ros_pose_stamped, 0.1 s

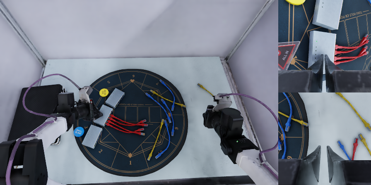R 340 -280 106, 82 1 -57, 1 -100 0, 12. L 366 225 45, 51 -57 -65, -27 -82 51, 0. Camera 63 48 837, 47 -2 -88, 0 -100 2
right_pose: {position: {x: 0.3404, y: -0.2805, z: 0.1062}, orientation: {x: -0.885, y: -0.006, z: -0.465, w: 0.005}}
right_gripper: {position: 0.0119}
left_pose: {position: {x: 0.3660, y: 0.2254, z: 0.0451}, orientation: {x: 0.906, y: -0.050, z: 0.299, w: 0.295}}
left_gripper: {position: 0.0000}

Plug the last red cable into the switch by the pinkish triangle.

right_pose: {position: {x: 0.3270, y: -0.3138, z: 0.0965}, orientation: {x: -0.891, y: 0.029, z: -0.453, w: -0.014}}
right_gripper: {position: 0.0116}
left_pose: {position: {x: 0.3464, y: 0.2300, z: 0.0231}, orientation: {x: 0.926, y: -0.035, z: 0.251, w: 0.281}}
